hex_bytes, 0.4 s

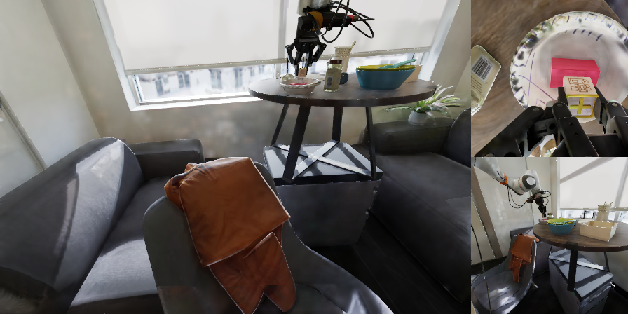R 237 69 760, 0 97 25, -100 1 -6, 30. Camera 144, -3 47 88, 100 6 0

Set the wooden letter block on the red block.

7F9804807800800800FFF
